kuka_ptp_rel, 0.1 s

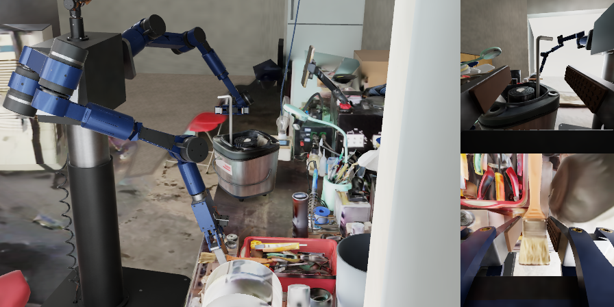R joints -17 28 -91 80 48 39, 526 -388 135, 33 3 -94, 16 -99 3, 38. L joints 59 32 -56 140 106 146, 367 400 294, 20 -95 26, -98 -21 0, 74. Camera 857 -1698 969, -21 90 -37, 97 23 0

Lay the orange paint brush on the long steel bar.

R: PTP_REL {A1 -1.76, A2 1.80, A3 2.14, A4 -0.82, A5 -1.70, A6 1.25}
R: GRIP(23.8)
L: GRIP(75.4)
